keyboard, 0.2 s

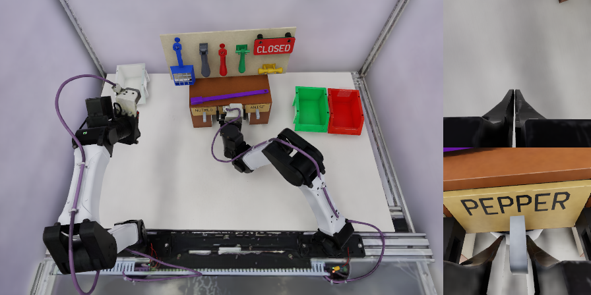R 2 898 632, -4 12 99, 100 7 3, 22. L -289 756 480, 19 71 68, 97 -1 -26, 0. Camera 957, -2 87 49, 100 3 0

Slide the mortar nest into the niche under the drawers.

R> w5 x1
